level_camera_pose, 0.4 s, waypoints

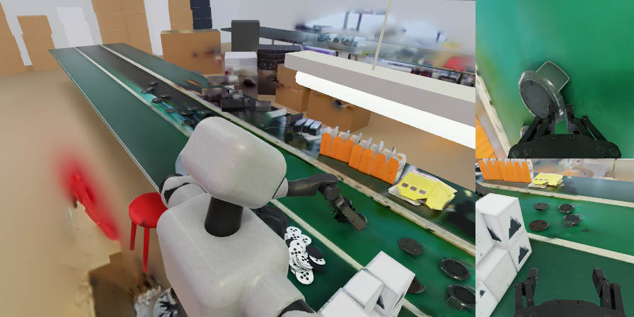R 436 643 196, 54 28 80, 83 1 -56, 72. L 481 845 876, 56 81 20, -76 59 -28, 13. Camera 868, 0 52 85, 100 0 0
R609661299554528580583501444072 L620711469556581520424559472013

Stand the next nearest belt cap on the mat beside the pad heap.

L620709469555581520424559472007
